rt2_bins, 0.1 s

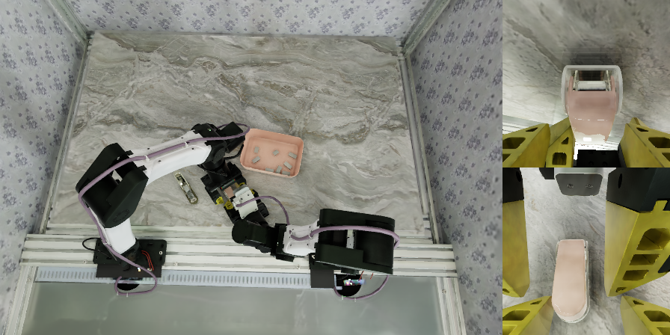R 159 3 22, 73 47 -50, 55 -84 1, 47. L 168 26 35, -40 -27 -88, 58 -81 -1, 52. Camera -31 -37 909, 31 0 -95, 3 -100 0

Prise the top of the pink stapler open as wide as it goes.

0 128 128 128 128 128 128 129 128 128 128 128 128 128 114
